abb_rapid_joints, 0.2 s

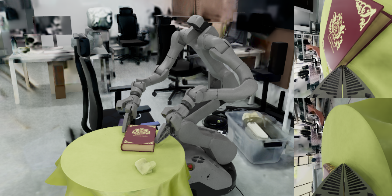R joints -23 0 -43 -73 109 -15 -34, 600 274 20, 48 71 -51, -28 -42 -86, 0. L joints 88 41 -8 -134 55 45 -35, 475 466 27, 77 32 -55, -51 -21 -84, 0. Camera 970 1691 748, -32 -88 -34, -94 34 0
T_ROB_R: MoveAbsJ [-22.7,0.0,-42.8,-73.3,109.2,-14.8,-34.2], vmax, fine, tool0;
T_ROB_R: g_MoveTo 0.0;
T_ROB_L: MoveAbsJ [88.1,41.1,-7.8,-134.3,54.6,44.5,-35.0], vmax, fine, tool0;
T_ROB_L: g_MoveTo 0.0;

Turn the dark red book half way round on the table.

T_ROB_R: MoveAbsJ [-29.7,-1.2,-43.2,-82.9,106.1,-9.1,-37.6], vmax, fine, tool0;
T_ROB_R: g_MoveTo 0.5;
T_ROB_L: MoveAbsJ [88.3,42.6,-12.6,-131.1,49.6,37.7,-34.3], vmax, fine, tool0;
